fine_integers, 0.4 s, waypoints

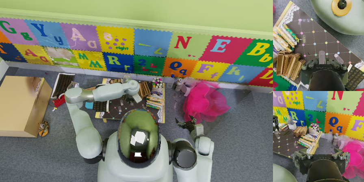R 299 -323 214, 78 22 -58, 27 -96 1, 102. L 433 55 128, 8 5 -100, -60 80 -1, 21. Camera -116 13 1342, 48 0 -88, 3 -100 2
29905,-32257,21399,-26677,-3791,-13718,10180,43269,5508,12846,-9606,28947,341,2109

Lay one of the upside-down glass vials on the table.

29905,-32257,21399,-26677,-3791,-13718,10180,42366,2478,6846,-3906,27306,749,882
